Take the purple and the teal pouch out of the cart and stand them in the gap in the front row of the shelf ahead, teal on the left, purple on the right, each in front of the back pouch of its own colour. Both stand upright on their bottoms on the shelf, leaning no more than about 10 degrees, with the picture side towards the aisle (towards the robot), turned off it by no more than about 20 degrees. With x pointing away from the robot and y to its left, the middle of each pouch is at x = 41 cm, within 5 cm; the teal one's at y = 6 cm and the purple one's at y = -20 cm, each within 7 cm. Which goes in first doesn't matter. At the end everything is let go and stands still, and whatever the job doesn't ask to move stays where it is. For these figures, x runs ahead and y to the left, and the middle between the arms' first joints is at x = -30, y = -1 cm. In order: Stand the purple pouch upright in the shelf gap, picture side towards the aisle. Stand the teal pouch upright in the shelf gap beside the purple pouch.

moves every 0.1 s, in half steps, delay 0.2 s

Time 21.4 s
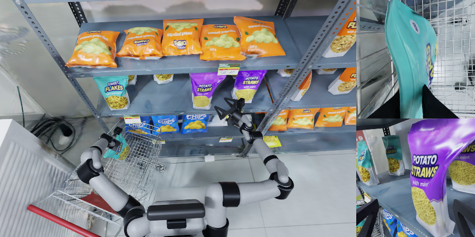C559 R555739418428493569567517572090e598714300 L394823392496596527588516456017e408718317

hold
L516494497500500498490
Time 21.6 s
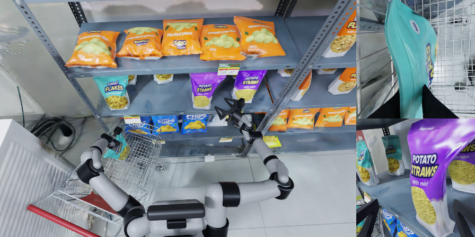C559 R556739418428493569568517572090e598714300 L394823392496596527588516456017e408718317

L530486491498500494490
L539456490496504490490
L540424494497506488490
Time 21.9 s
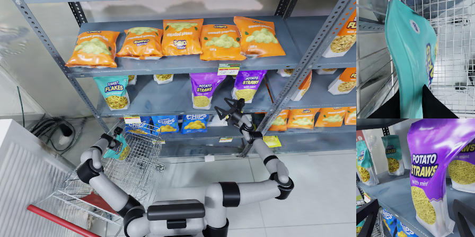C559 R556739417428493569568517572090e598714300 L395823391496596527588516456017e408717316

L529384511502510490490
L519364525506512492490
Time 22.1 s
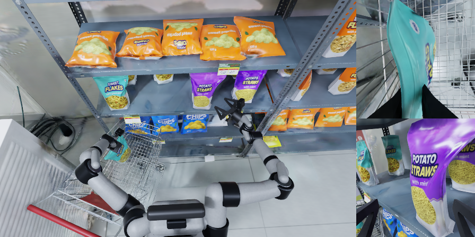C559 R556739417428493569568517572090e598714300 L398821387498597523588512455017e407714315

L513360525506512494490
L517368515502514494490
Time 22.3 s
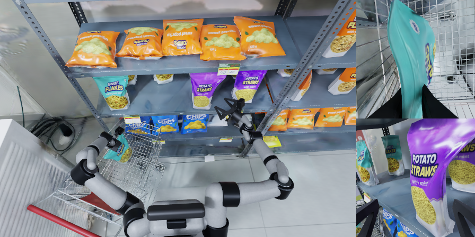C559 R556739417428493569568517572090e598714300 L400811387501597523587510452017e406707312

L518372509500516494490
L518372511502518494490
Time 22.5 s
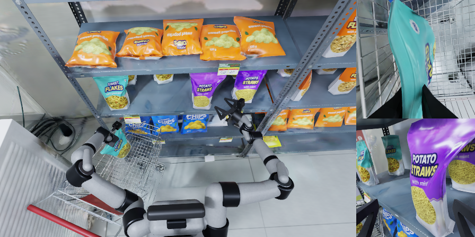C559 R556739417428493569568517572090e598714300 L399798389502597524585511449017e406699309

L513368513504520496490
L513368513504522498490e506450458
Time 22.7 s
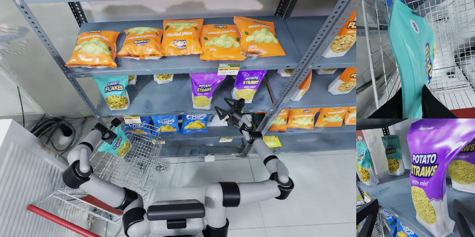C559 R556739417428493569568517572090e598714300 L400788388504597522583509444016e407693306

L516370509504522498490e506454460
L516372509504522496490
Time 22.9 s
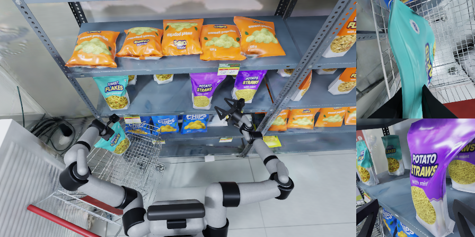C559 R556739417428493569568517572090e598714300 L400776389506597522579509439016e408688302

L520370507504524496490
L518368511506524498490
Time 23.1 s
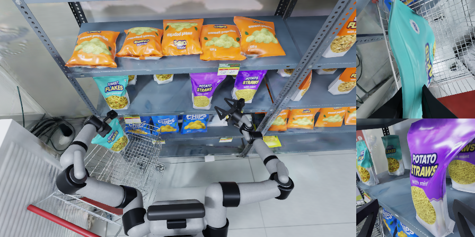C559 R556739417428493569568517572090e598714300 L399766388507597521575509434016e409684299

R483498485502496498500 L538374510506526500490
R465496470504492496500 L560384507504530500490
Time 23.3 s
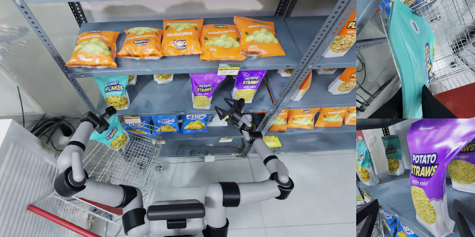C559 R556739417428493569568517572090e598714300 L400755389509597521570508429016e410679296

R444494455506486492500 L594410504502536500490
R434490447508482492500 L614430503504536500490
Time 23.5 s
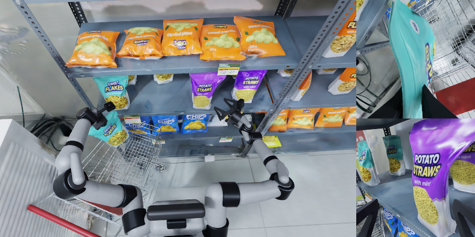C559 R553739416427493568567517573090e598713299 L402745389511597521564509424016e412676294

R429484443508480492500 L624448498502536500490
R429482443508482490500 L624456494500536498490e514488495
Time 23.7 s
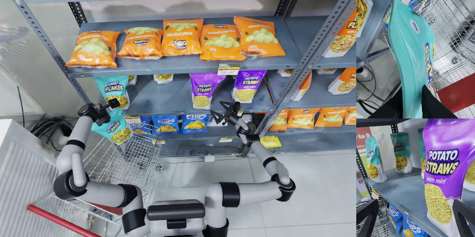C559 R547740411424493564563514576090e599712298 L411737390512597521556510418016e415673292

R429482443510482490500 L624456496500536498490e514490501
R429482443510482492500 L620456496502534500490
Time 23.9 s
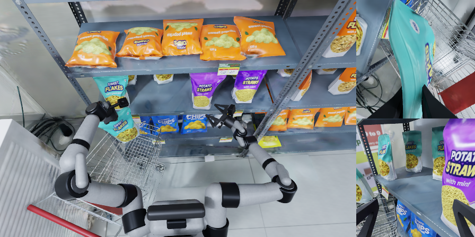C559 R540739404419494559558511581090e599710296 L422734389514597519546511412016e417671292

R431486443510482492500 L619464492500534500490
R429486443510482492500 L621464490498536500490
